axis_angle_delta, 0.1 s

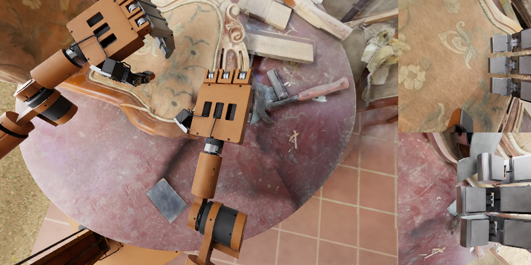R 585 182 73, 19 -15 -97, -98 8 -21, 0, tips -135 -64 119, -108 -66 89, -71 -82 98, -52 -108 86. L 470 393 114, 8 0 -100, 67 74 6, 61, tips -132 57 131, -154 125 129, -129 152 129, -104 177 117. Camera 433 63 565, 11 18 -98, 87 -50 1

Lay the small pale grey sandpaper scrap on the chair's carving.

right position: 0.0 0.0 0.5; gripper: 1.6; thumb: 0.0 0.4 0.5; index: -1.2 -1.4 1.9; middle: -2.2 -2.3 2.0; ring: -2.1 -2.3 1.9
left position: 0.0 0.3 -0.1; rotation: -0.58 0.33 0.74 0.3; gripper: 6.0; thumb: 0.0 0.1 0.0; index: 0.0 0.0 0.0; middle: 0.1 -0.1 0.0; ring: 0.0 0.0 0.0
